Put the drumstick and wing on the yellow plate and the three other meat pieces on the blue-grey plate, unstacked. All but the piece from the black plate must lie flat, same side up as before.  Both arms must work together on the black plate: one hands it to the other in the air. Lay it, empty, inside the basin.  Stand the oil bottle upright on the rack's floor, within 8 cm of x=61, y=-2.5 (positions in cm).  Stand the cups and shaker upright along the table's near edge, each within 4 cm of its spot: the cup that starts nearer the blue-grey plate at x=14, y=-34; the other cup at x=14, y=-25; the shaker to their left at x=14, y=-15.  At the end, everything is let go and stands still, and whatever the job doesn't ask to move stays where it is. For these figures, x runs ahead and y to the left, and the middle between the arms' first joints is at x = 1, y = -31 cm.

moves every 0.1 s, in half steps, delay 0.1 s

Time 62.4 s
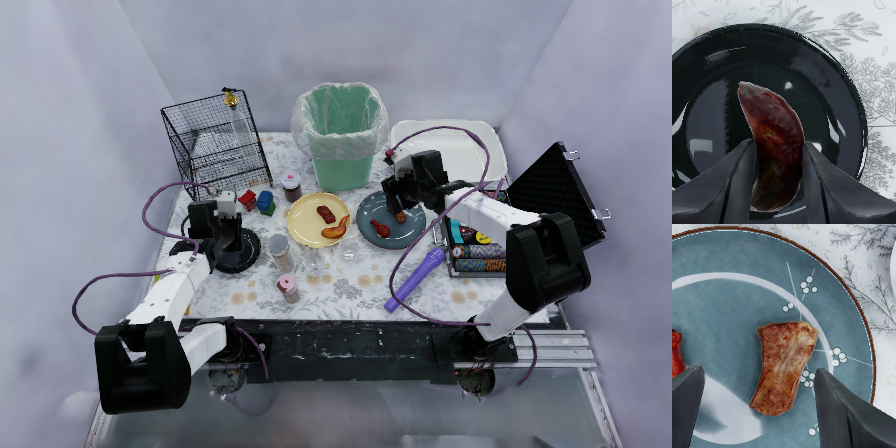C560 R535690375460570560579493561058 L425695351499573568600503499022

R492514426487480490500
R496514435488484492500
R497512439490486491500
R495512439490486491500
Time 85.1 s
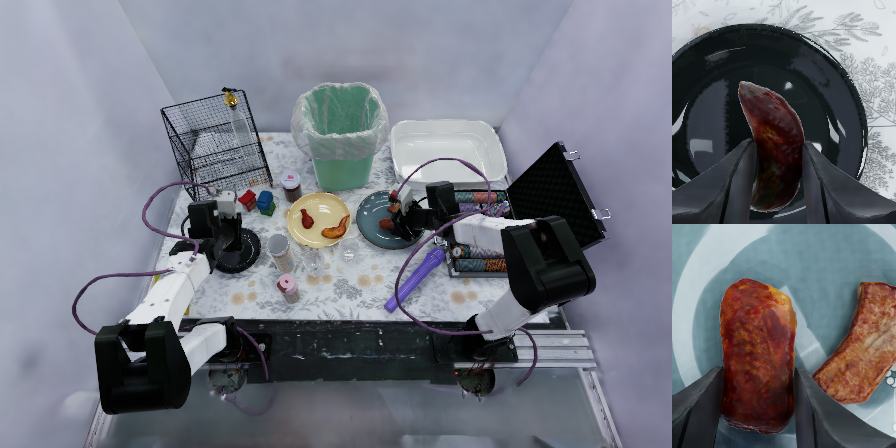C560 R537708361436565541554499584035 L425695351499573568600503499022

R492506501496492501500
R491496504499494503500
R491496504499494503515
R491496504499494503515
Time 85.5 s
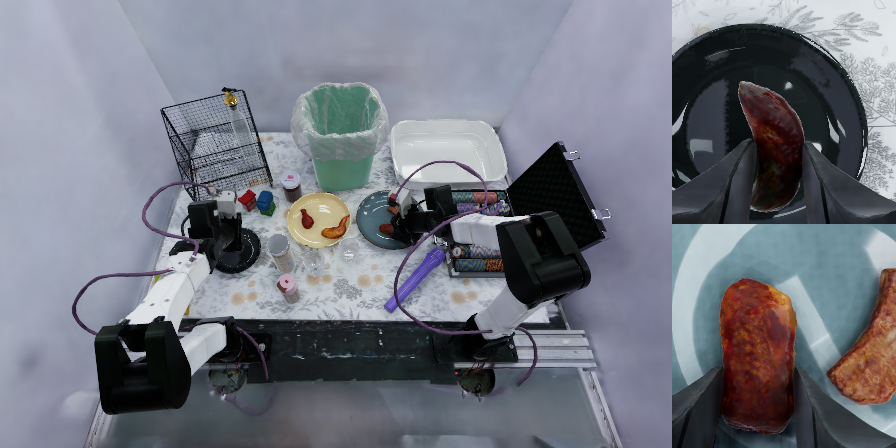C560 R537710360436566540553500585036 L425695351499573568600503499022

R491496506499494503513
R493498503497494503500
R493498503
R494496500
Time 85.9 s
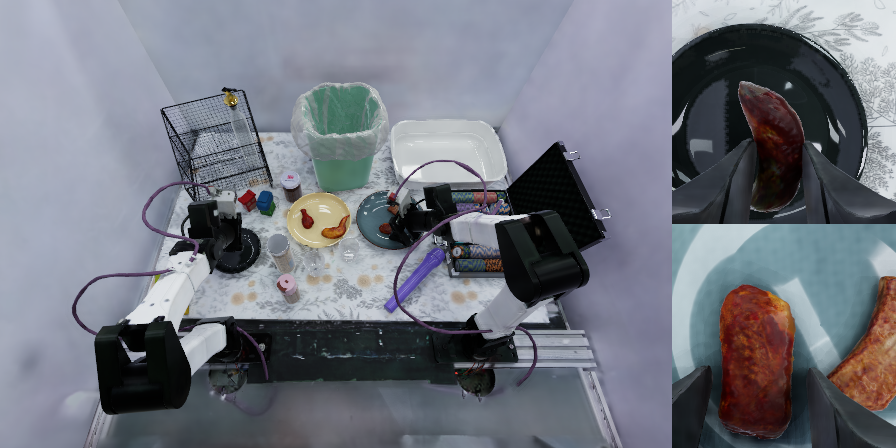C560 R536709361435565539551500586048 L425695351499573568600503499022

R497498499
R500470500510500503500
R501444502517500504500
R501418502526502507500
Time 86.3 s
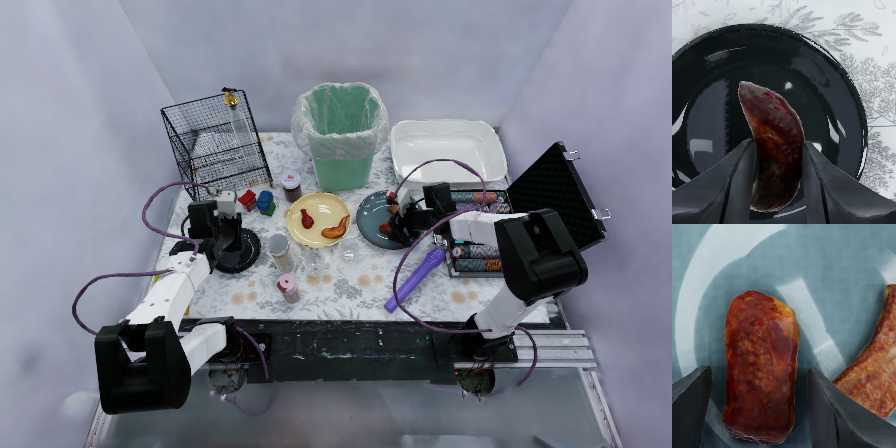C560 R536708361434565538551501586048 L425695351499573568600503499022

R501398502532502509500
R487402490526500507506
R475418475516500502506
R457440461502498499511
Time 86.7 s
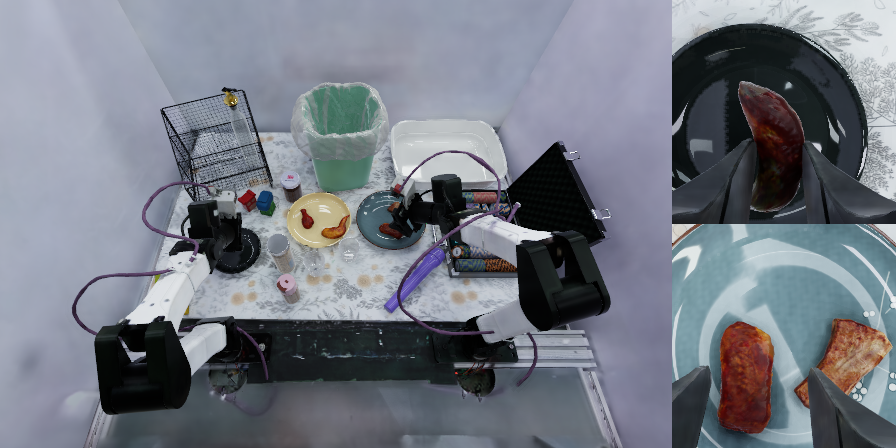C560 R534692363431554548550488586053 L425695351499573568600503499022

R444450458494498496507
R437452460491502495512
R437454465491506495508
R436466463491508495511
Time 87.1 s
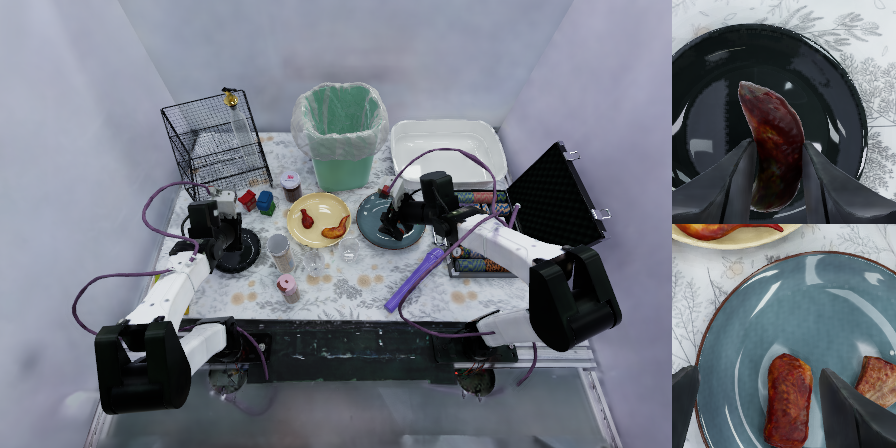C560 R523685355428557541543490590066 L425695351499573568600503499022

R436474463491510495506
R435480466493510494510
R431484467493510494507
R430490470493510494510
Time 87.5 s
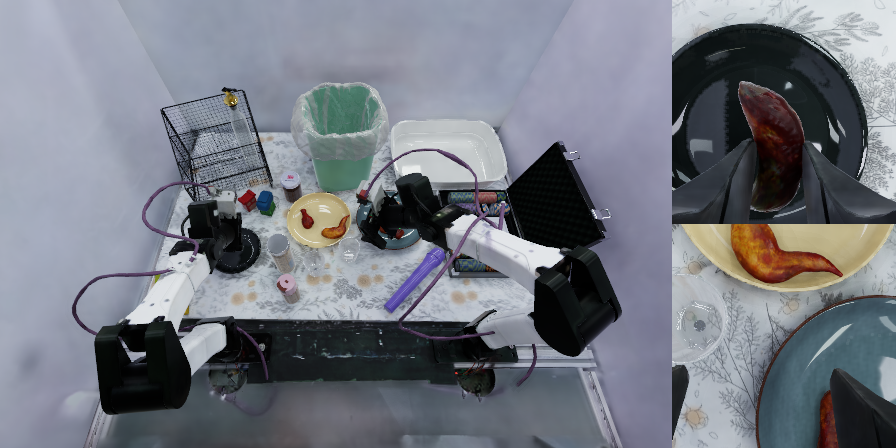C560 R511682348428560536539491592077 L425695351499573568600503499022

R431500472491512495506
R431506472491512493508
R431506472491512495505
R427504473493512494507
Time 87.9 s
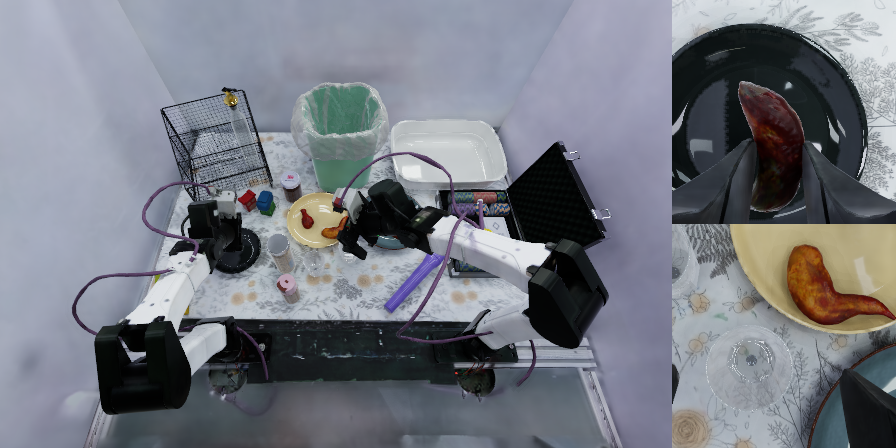C560 R499682341430564531536494593086 L425695351499573568600503499022

R427506473494510496505
R452504487497512497500
R459508488497512497500
R464510491497514497500
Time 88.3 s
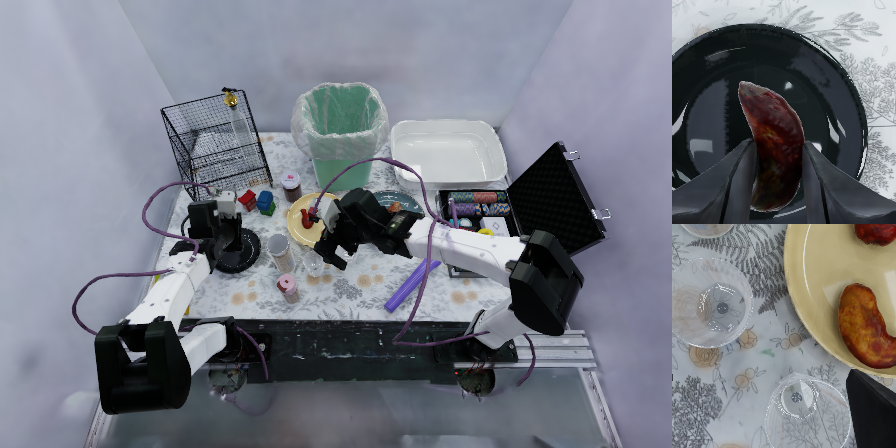C560 R489684336431567528534496594090 L425695351499573568600503499022

R457508489497512499500
R464506491500510500500
R473506496500510500500
R477502503501512502500
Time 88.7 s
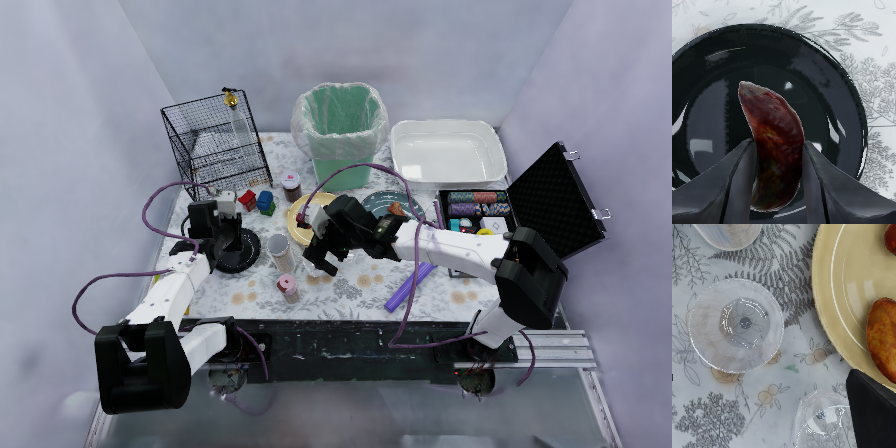C560 R484687333432569526534498594090 L425695351499573568600503499022

R473500502501510502500
R474502500503510501500
R476500499503508501500
R479498502503510503500
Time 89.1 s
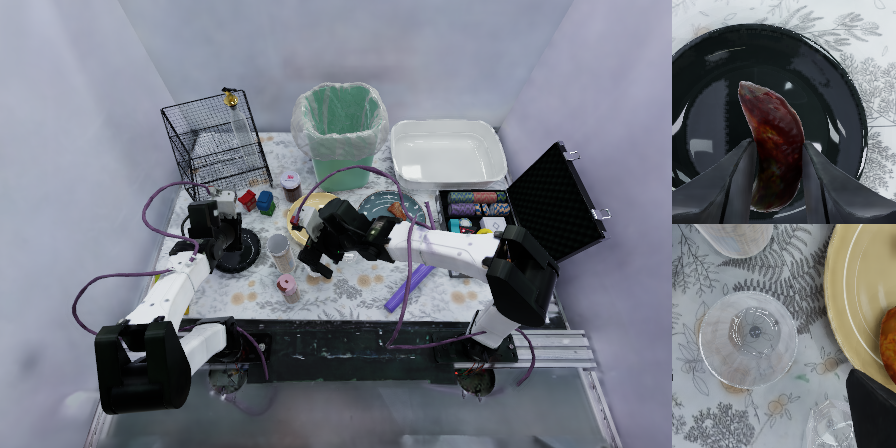C560 R481688331433570525533498594090 L425695351499573568600503499022

R477498503503510503500
R478498504503510503500
R481496506503510503500
R486492508504510505500
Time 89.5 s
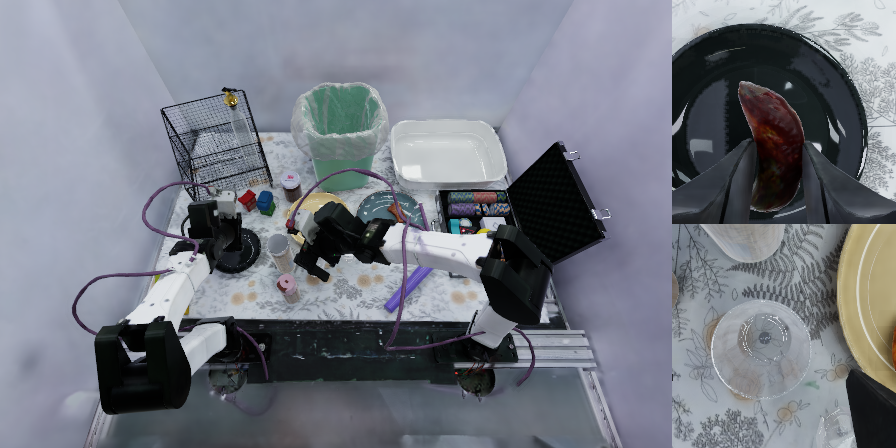C560 R479689330434571524533499594090 L425695351499573568600503499022

R489490511504510505500
R491488510504510505500
R491488510504510505500
R491488510504510505500
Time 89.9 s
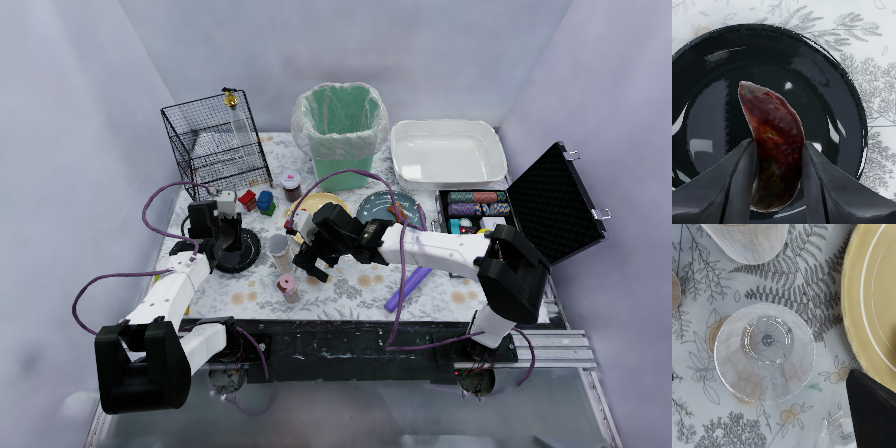C560 R479689330434571525534499594090 L425695351499573568600503499022

R491488510504508505500
R490490508504506505500
R492492507
R495494504
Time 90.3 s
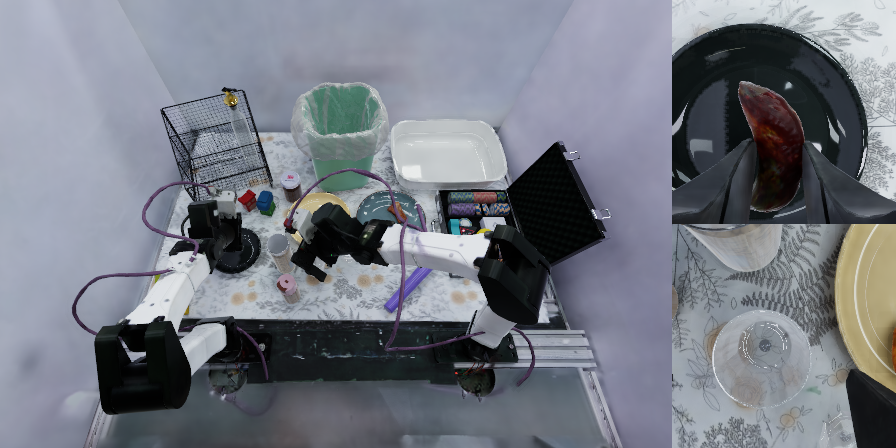C560 R478688331434569528537498593090 L425695351499573568600503499022

hold
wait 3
R497524499496498495500
R494546500494498490500
R492566501492498486500
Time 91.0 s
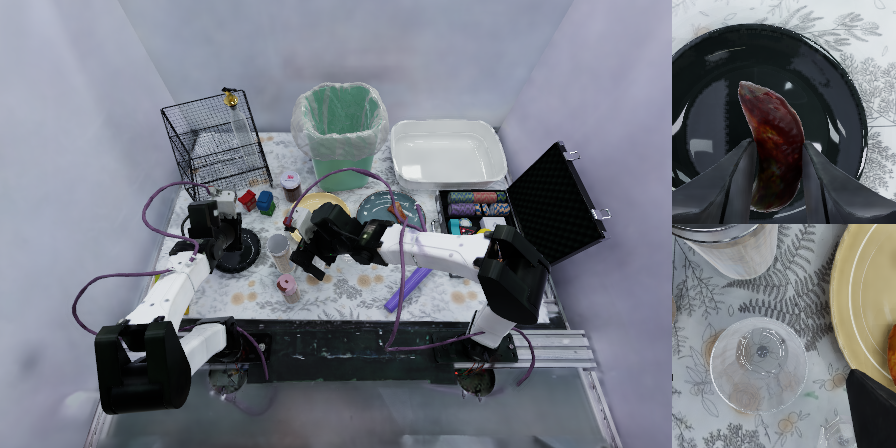C560 R477689332434569528538498593090 L425695351499573568600503499022

R494578500491498482500
R497568499491498484500
R496554500493498488500
R497536499497498493500
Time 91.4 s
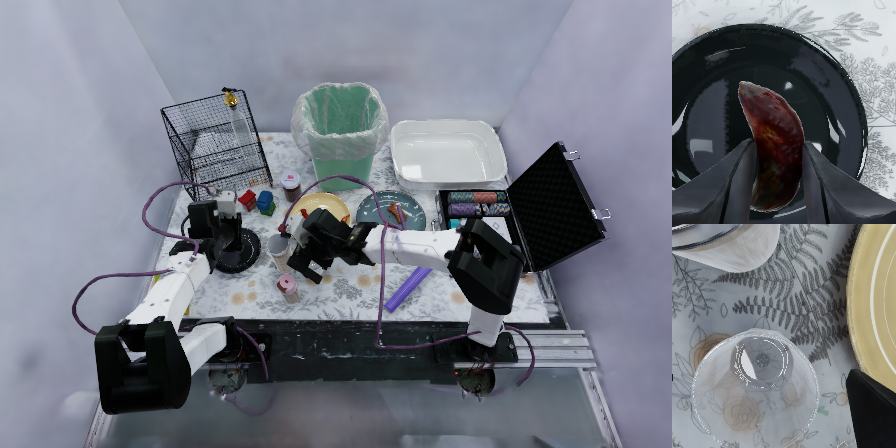C560 R476701332440576525537499593090 L425695351499573568600503499022

R499526498498498494500
R501516497
R502510499
R502506499499500498460
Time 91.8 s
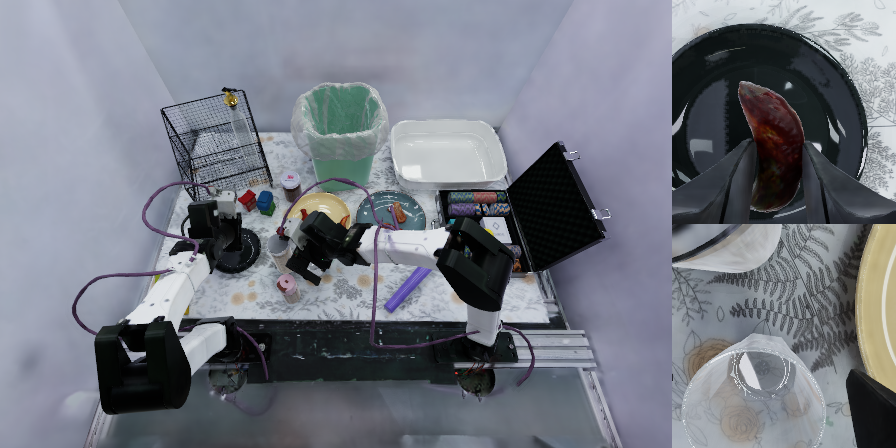C560 R476703332441577524537500593090 L425695351499573568600503499022

R502504499499500498460
R504504499499500498460
R504506499499498498460
R504506499499498498460
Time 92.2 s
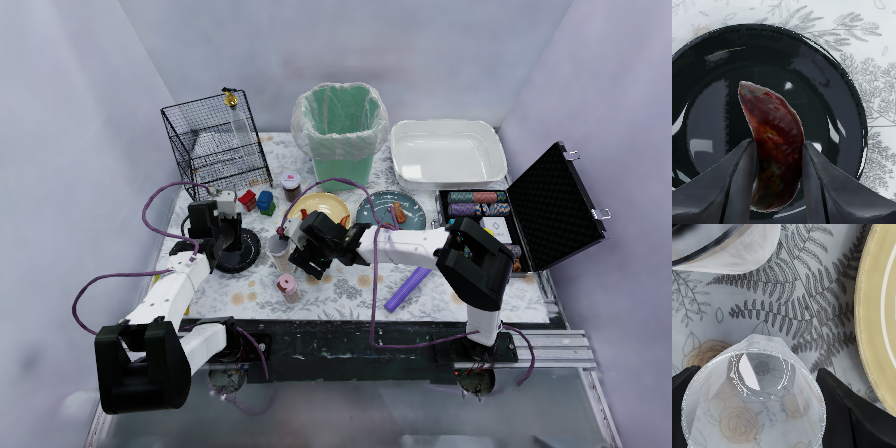C560 R475703332441577524537499593058 L425695351499573568600503499022

R504506499499498498460
R504488499
R504472499501500502490
R504426499502500506490
R502384499506500510490
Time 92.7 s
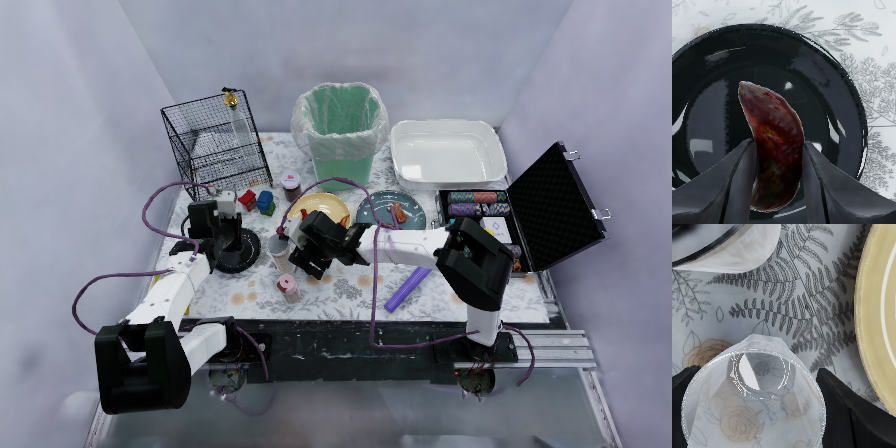C560 R476703332442578524537499593058 L425695351499573568600503499022

R502386499507498512490
R500400500508498514490
R506438498506500509490
R510472494
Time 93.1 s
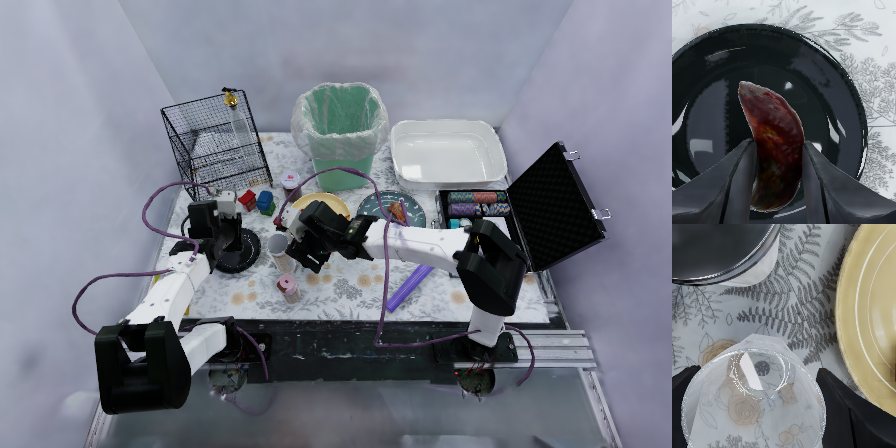C560 R474690333437573526537499593058 L425695351499573568600503499022

R510484494
R507482497
R506478498
R502478499
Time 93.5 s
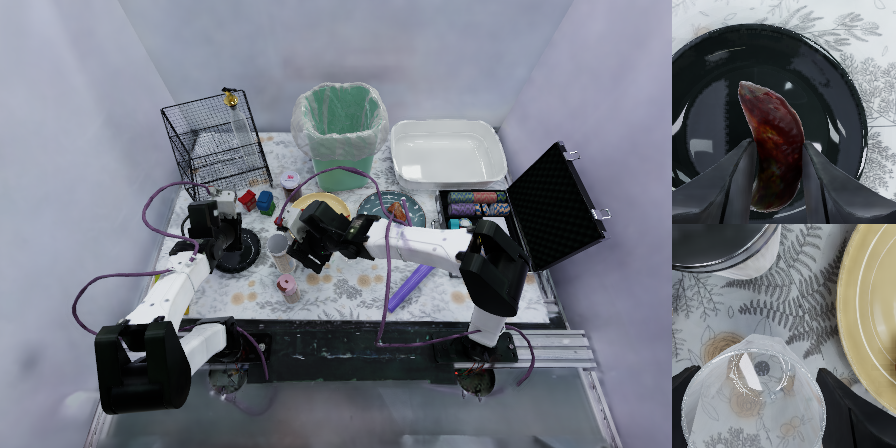C560 R476691332439575525537499593058 L425695351499573568600503499022

R500478500
R498486501
R498496501
R498504501
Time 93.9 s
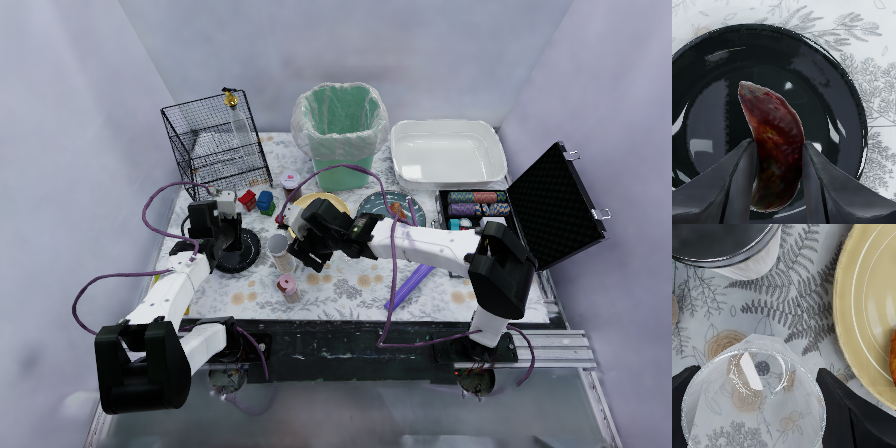C560 R476688332437573526537499593058 L425695351499573568600503499022

R498506501
R498504501
R498506501
R498506501
R498504501
R498504501
R498504501
R498504501
R509508479501498502490
R520512458
R533518437500498504490
R544516427500498506490
R541506430502500510490
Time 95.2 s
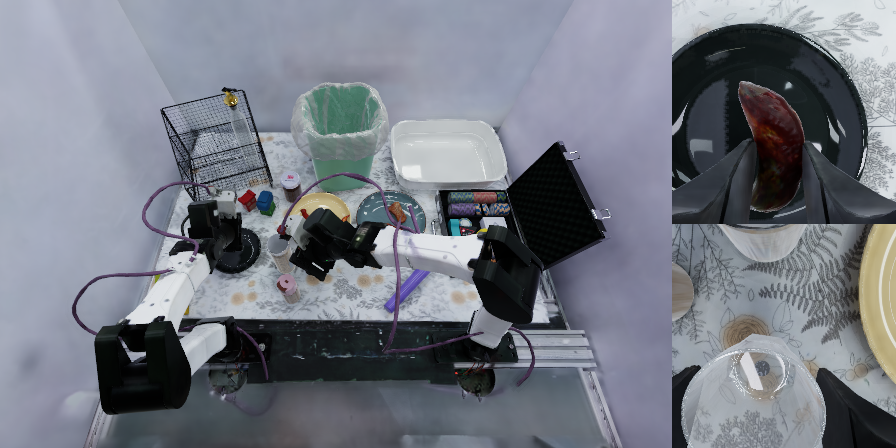C560 R479691324438574524534499594058 L425695351499573568600503499022

R537500436503502512490
R534506439503502512490
R536518438499504509490
R529542458496506500490
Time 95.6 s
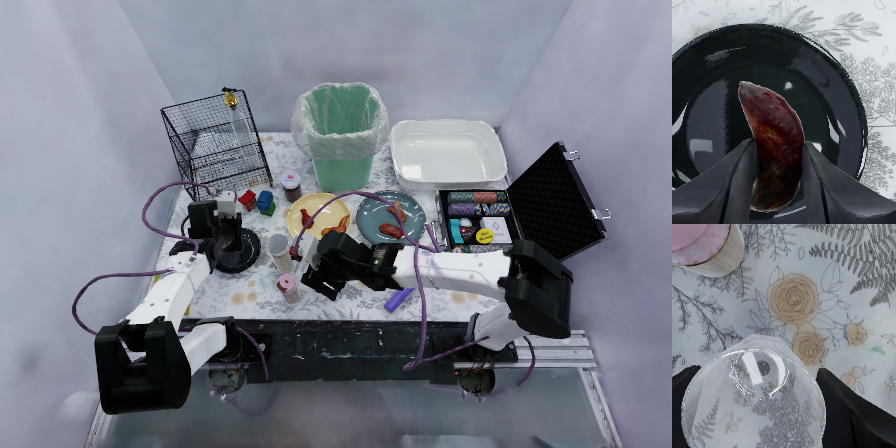C560 R484692313434571523532498595058 L425695351499573568600503499022

R521560477494506491490
R511566496493506488490
R513576501493506483490
R516570498493506483490
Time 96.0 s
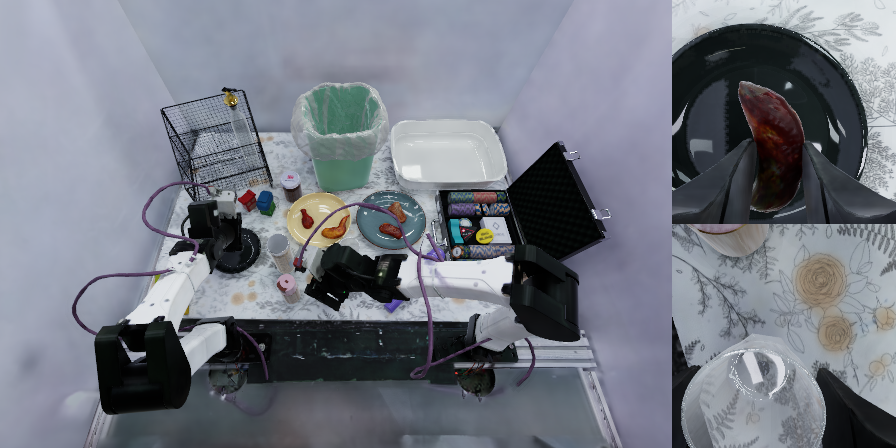C560 R485697310436574522532499595058 L425695351499573568600503499022

R516554498495504487490
R512534497495504493490
R510526498496504495490
R510526498496504495525
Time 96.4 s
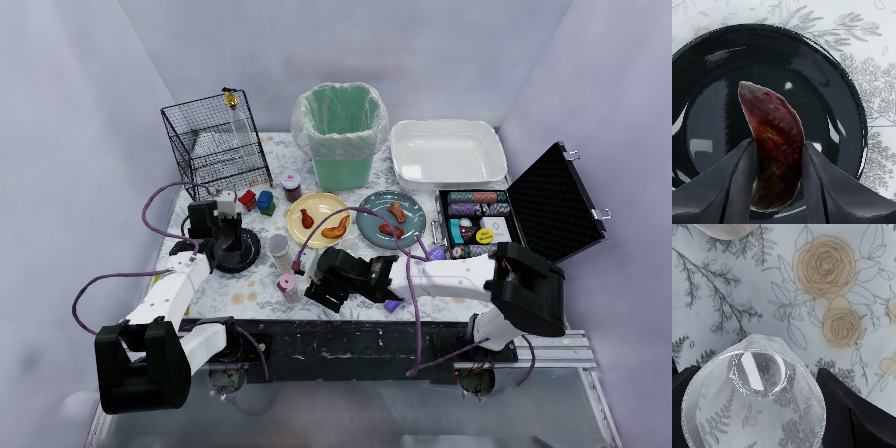C560 R486701310439576522533499595058 L425695351499573568600503499022

R512524497496504495525
R510524498497504497524
R512524497496504495500
R512524497498502494500
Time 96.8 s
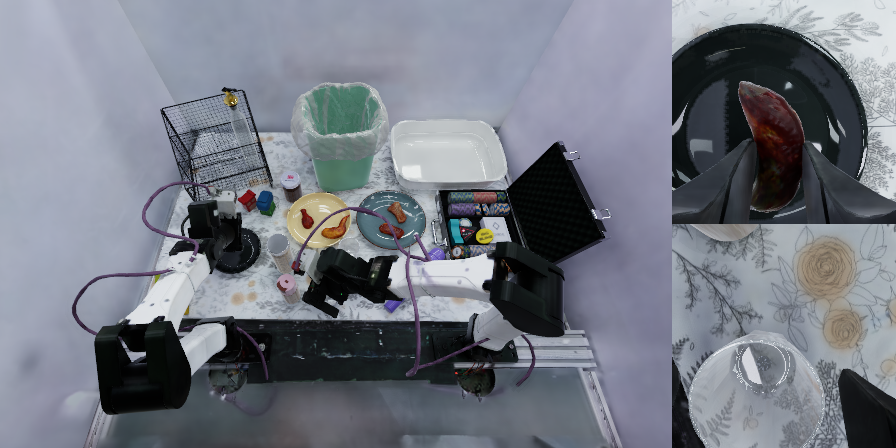C560 R485701310439576522533499594082 L425695351499573568600503499022

R516524496498502494500
R514518497
R510482498501500504500
R504448500506500515500
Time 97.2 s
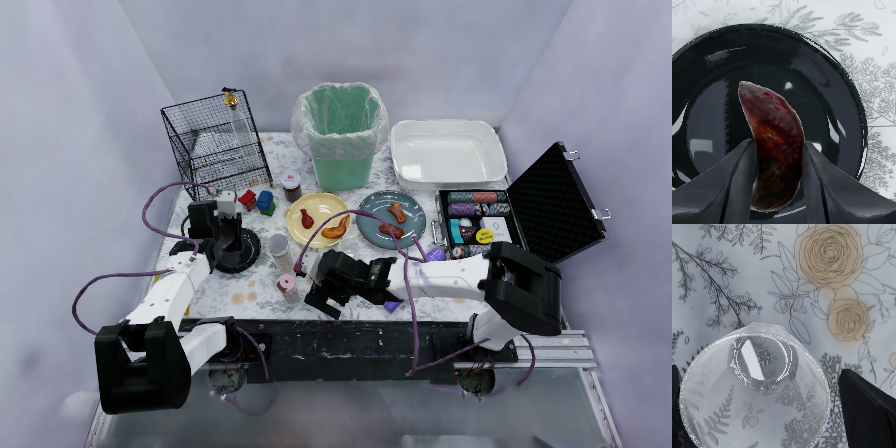C560 R487704310441578522534500594082 L425695351499573568600503499022

R504420500509500522500
R504398500511500528500
R507400523511502528500
R519420542511504522500
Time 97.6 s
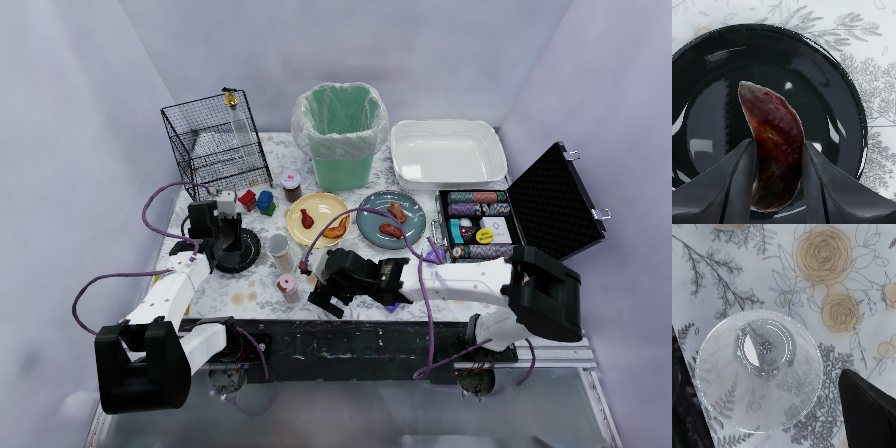C560 R488694309433570525534500594082 L425695351499573568600503499022

R532456565506506510505
R542478578505506502505
R541486581506504500507
R539486577506500500500
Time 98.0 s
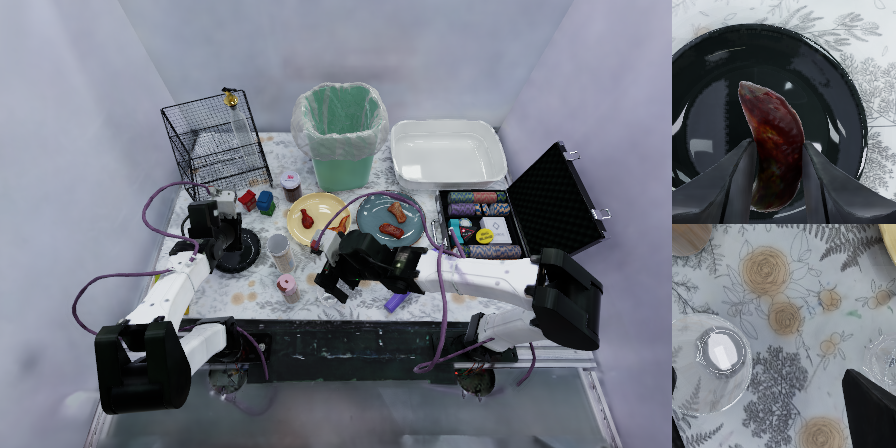C560 R493690321433567532543499590087 L425695351499573568600503499022

R526486550506494500500
R520486546506494498500
R516486541504492499500
R516486545504494499500
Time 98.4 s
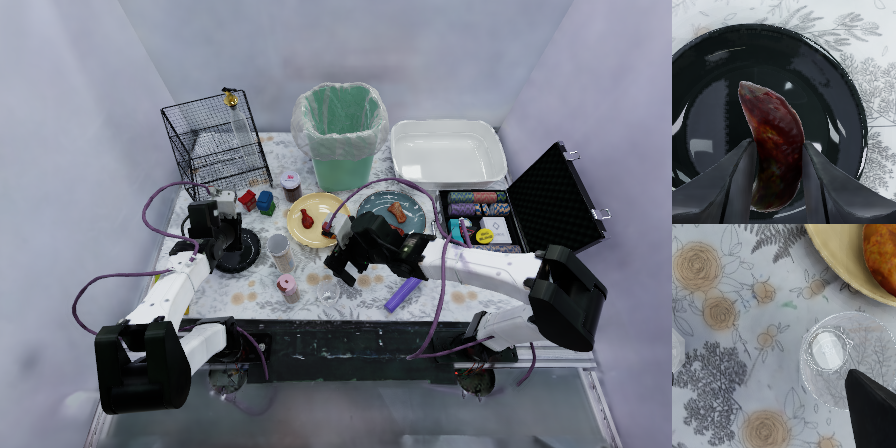C560 R497690329435567535545498589089 L425695351499573568600503499022

R511484539504494499500
R505478535504494500500
R498474529505492502500
R501474530505494502500
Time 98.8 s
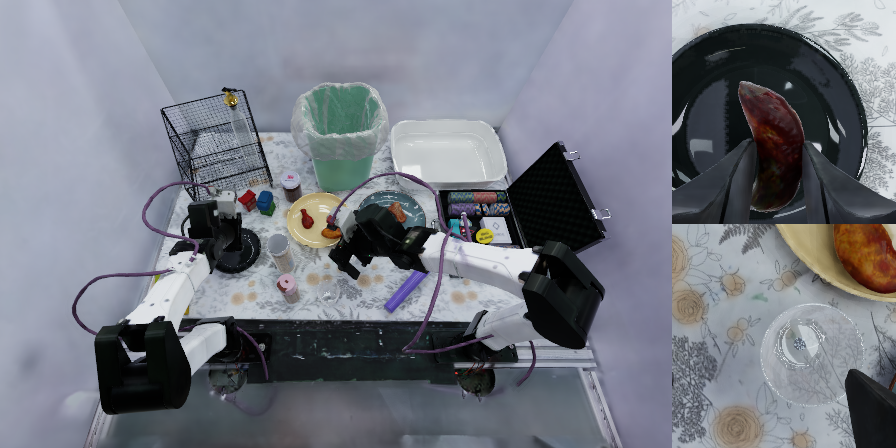C560 R500691334436568536546497589089 L425695351499573568600503499022

R501476530505494502500
R500478526505494502500
R499476524505492502500
R499476524505494502500
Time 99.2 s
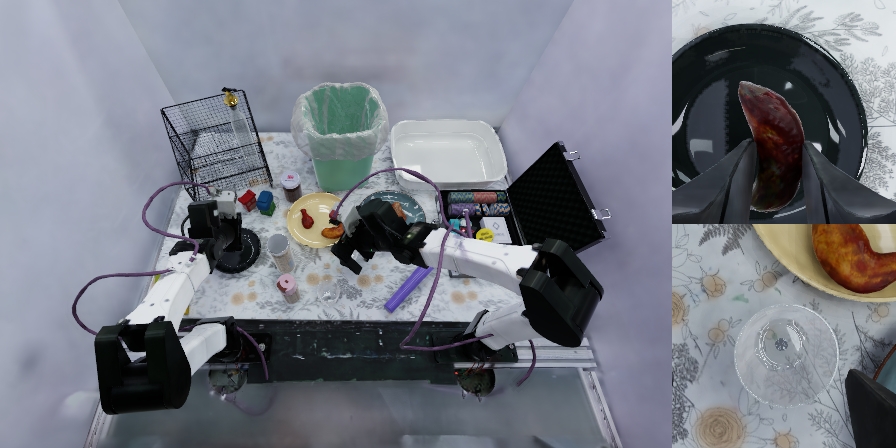C560 R502691338437568537547497588089 L425695351499573568600503499022

R498474527505494502500
R495474521505494502500
R493476516503492503500
R493476509503492503500
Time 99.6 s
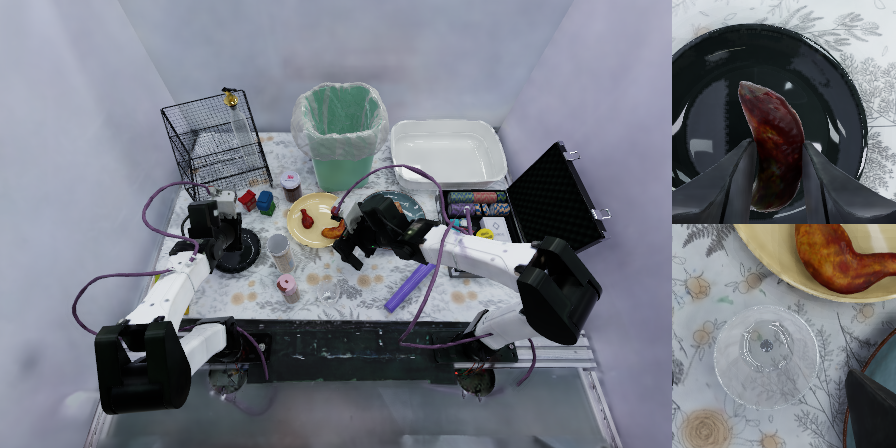C560 R503691340437568537548496588089 L425695351499573568600503499022

R492476507503492503500
R492476507503494501500
R492476507504494500500
R492480507503494501500
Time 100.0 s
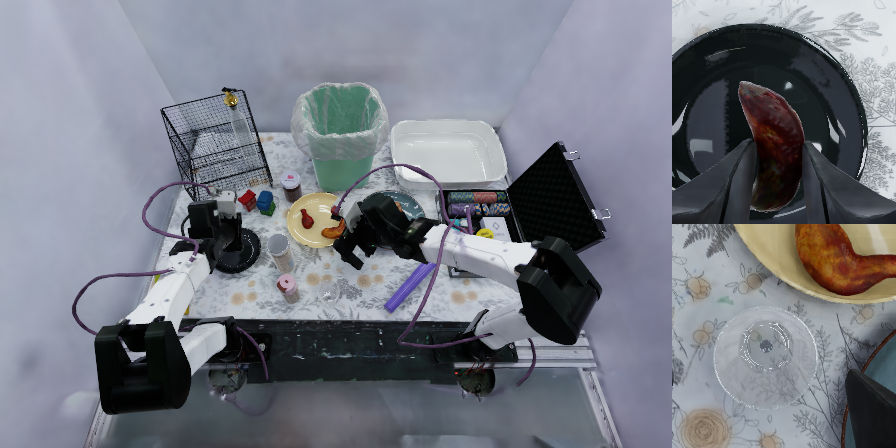C560 R502689340436568537547496588089 L425695351499573568600503499022

R498490505
hold
R502504499
hold
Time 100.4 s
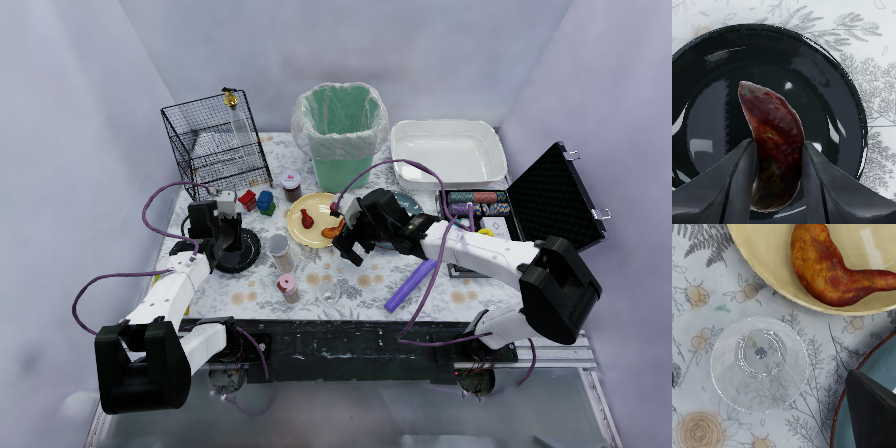C560 R502688341435567536545496589089 L425695351499573568600503499022

hold
hold
R498496501
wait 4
R496520501497500497500
R493542505493500492500
R489562504489500487500
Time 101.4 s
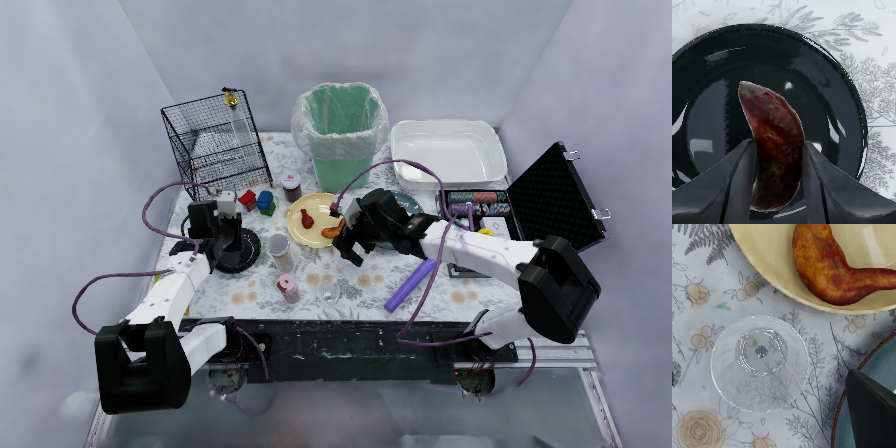C560 R502690341436569535545496589089 L425695351499573568600503499022

R489572504486500486500
R491562504489500487500
R491548506492500490500
R491530506495500493500
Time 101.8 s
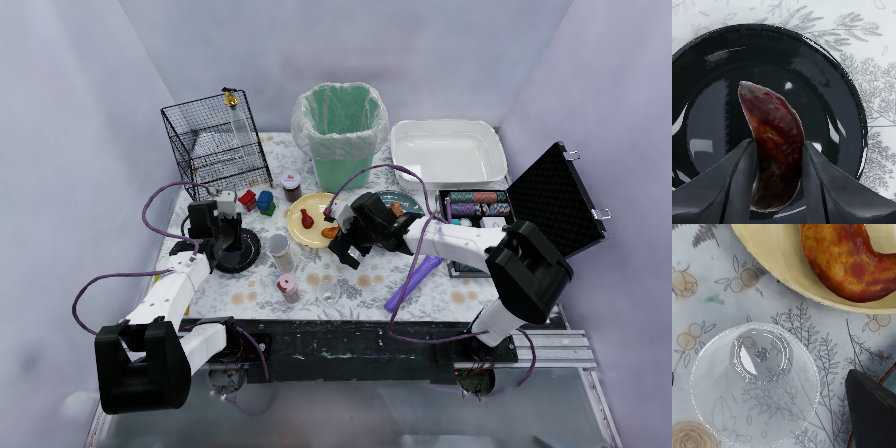C560 R501701342442576529545500589089 L425695351499573568600503499022

R493520503
R496512500
R497506499
R497504499500500500460
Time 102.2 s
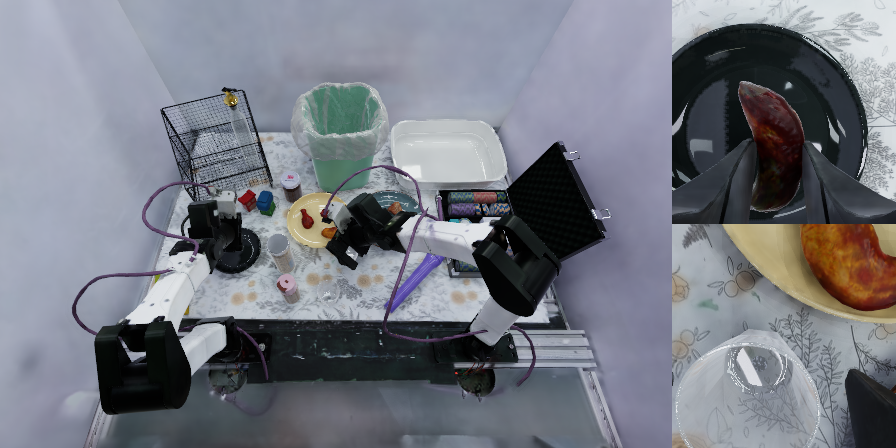C560 R501703343443578528545500589089 L425695351499573568600503499022

R497504499500500500460
R497504499500500500460
R497504499500500500460
R497504499500500500460
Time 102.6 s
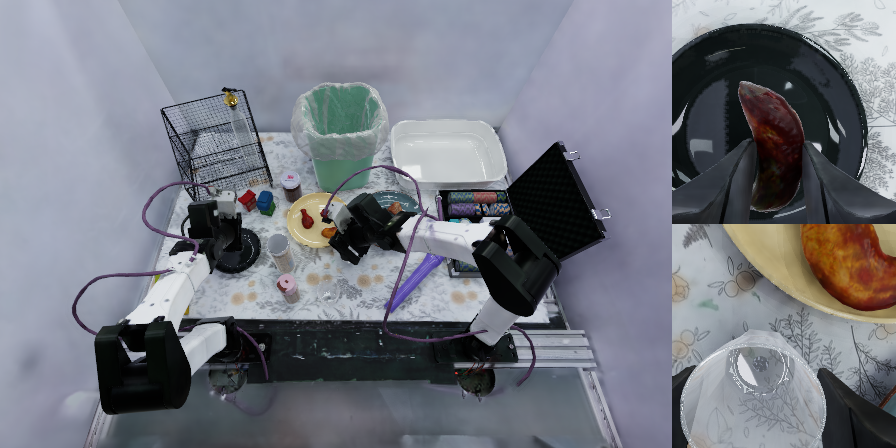C560 R501703342443578528545500589058 L425695351499573568600503499022

R497504499500500500460
R497486499503500501490
R499470498503500503490
R499424498507500508490
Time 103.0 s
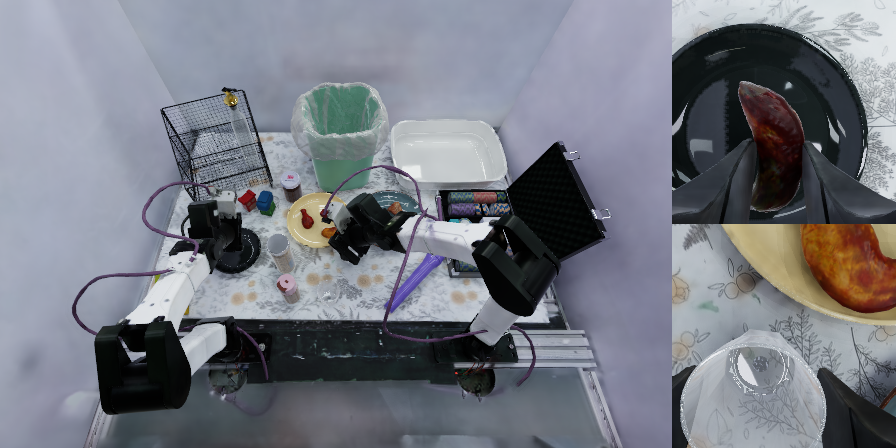C560 R500703342443577528544500590058 L425695351499573568600503499022

R500380500513500512490
R501384502513500512490
R499404503511500511490
R504450499507502506490
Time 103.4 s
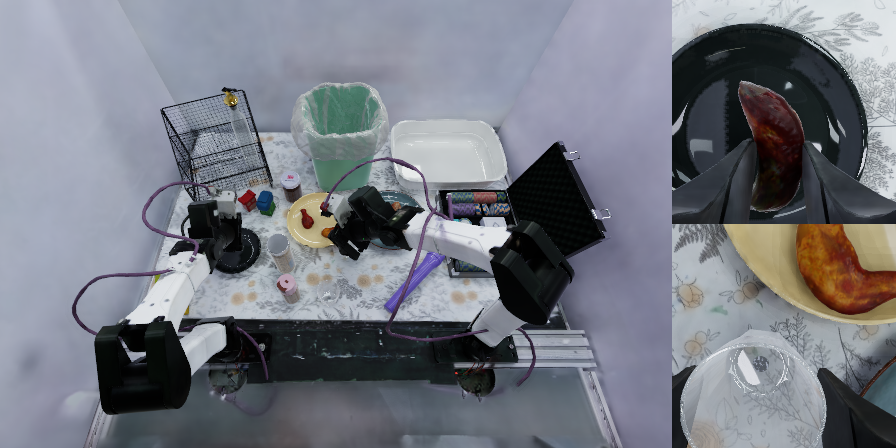C560 R499690344439572532544498590058 L425695351499573568600503499022

R512488491
R513496490
R512494491
R510494492
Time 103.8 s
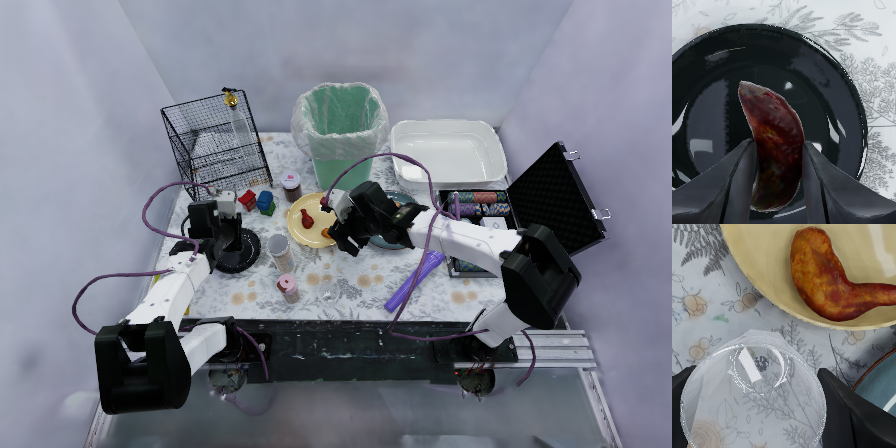C560 R499689343439573532544498590058 L425695351499573568600503499022

R509492494
R507492495
R505498496
R503506497
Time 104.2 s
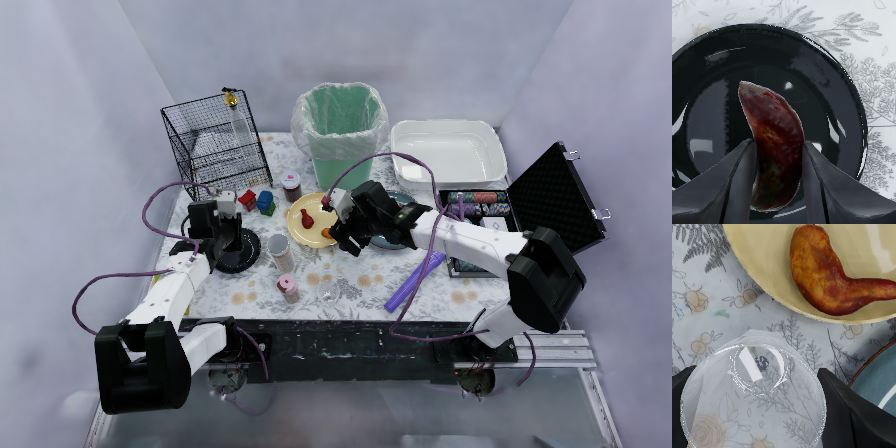C560 R500687343439572533545497589058 L425695351499573568600503499022

R502510499
R500508500
R500506500
R498504501
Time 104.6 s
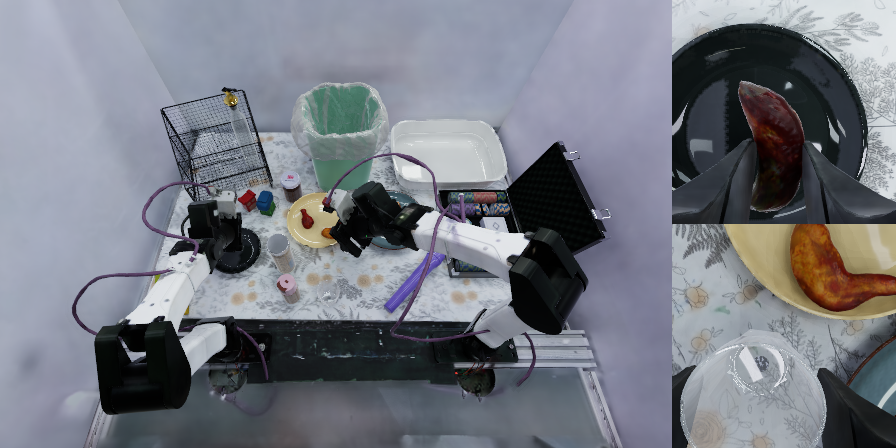C560 R500688343439572533545497589058 L425695351499573568600503499022

R498504501
hold
hold
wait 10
R503500486501498502505 L507474508500508500500
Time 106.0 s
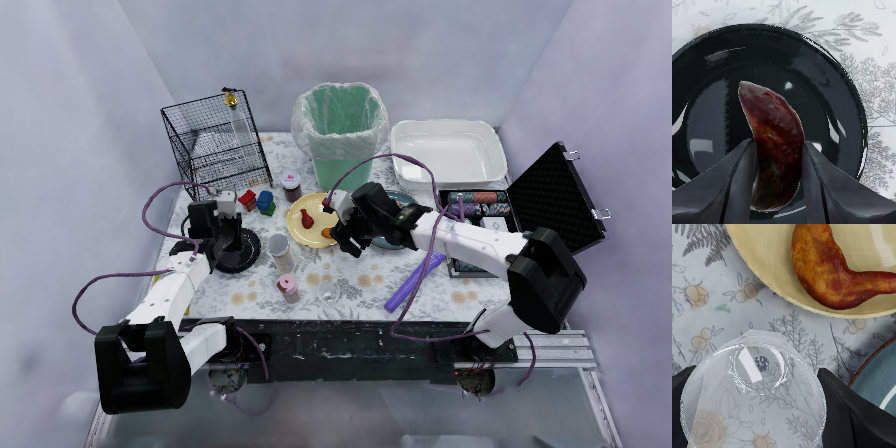C560 R500688343440573533545497589058 L425695351499573568600503499022

R507502469 L517446517498514501500
R512504454500498504500 L525420525496518501500
R512494461 L523428525498518501500
R512480459506502510500 L537440518494522500500
